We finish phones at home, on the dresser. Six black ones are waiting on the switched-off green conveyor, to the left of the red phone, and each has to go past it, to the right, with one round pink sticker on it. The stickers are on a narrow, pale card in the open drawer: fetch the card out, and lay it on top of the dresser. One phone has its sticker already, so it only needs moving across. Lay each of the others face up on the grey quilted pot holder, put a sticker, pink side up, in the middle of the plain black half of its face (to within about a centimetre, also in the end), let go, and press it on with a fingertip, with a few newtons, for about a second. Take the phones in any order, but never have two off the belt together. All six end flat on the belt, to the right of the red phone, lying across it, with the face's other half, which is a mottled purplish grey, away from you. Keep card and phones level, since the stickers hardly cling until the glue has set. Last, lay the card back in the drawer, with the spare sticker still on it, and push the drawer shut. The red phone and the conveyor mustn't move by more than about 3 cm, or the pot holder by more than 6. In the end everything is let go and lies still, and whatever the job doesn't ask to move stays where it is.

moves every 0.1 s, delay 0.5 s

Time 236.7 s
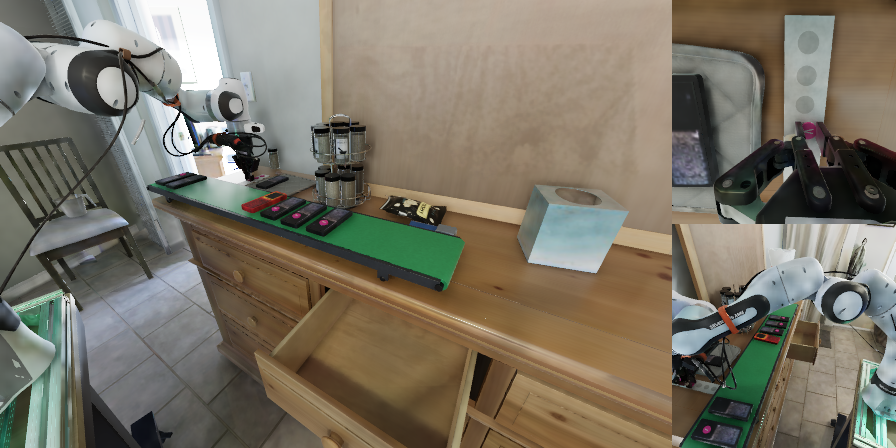C528 R408584506500600500416500554019e376495391

hold
R500492500
R500485500
R501473498
R502463496
R510466486
R518473478
R524485470
R526494464
R526498464
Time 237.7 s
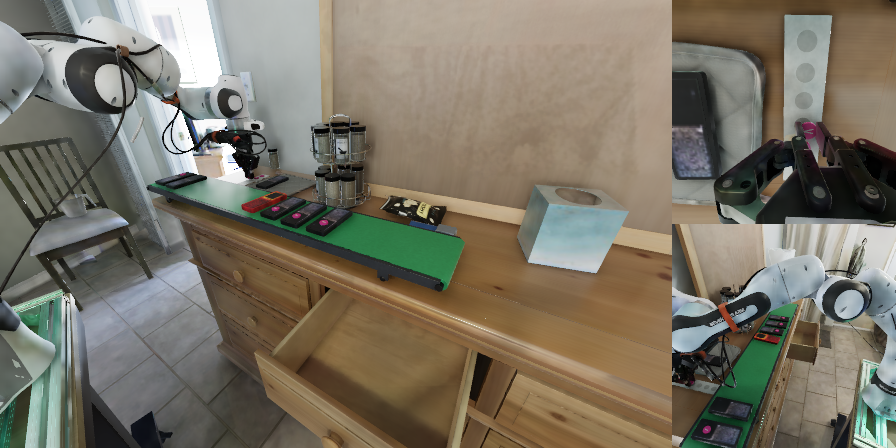C528 R408579506501600501416500554019e376493390

R525499466
R523498468501498502490
R519497472501498502490
R514496479502498502490
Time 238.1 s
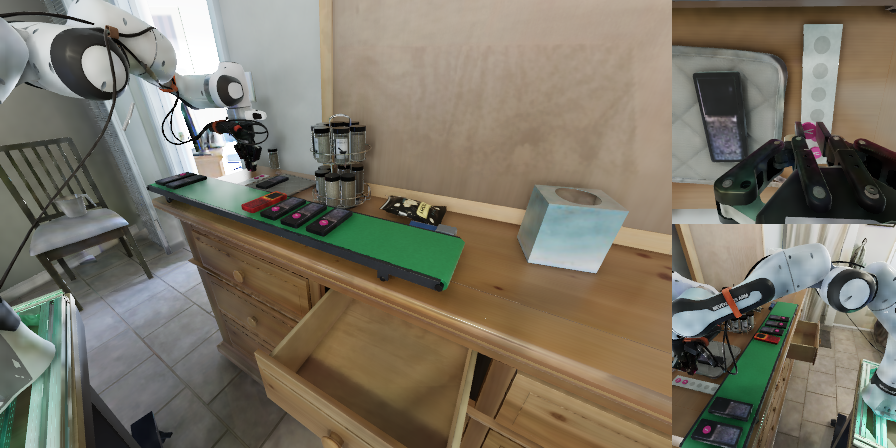C528 R415573500502600500417502556019e378487386

R510497484502498502490
R508498488502497502490
R507499490503497503490
R507500493503498502490
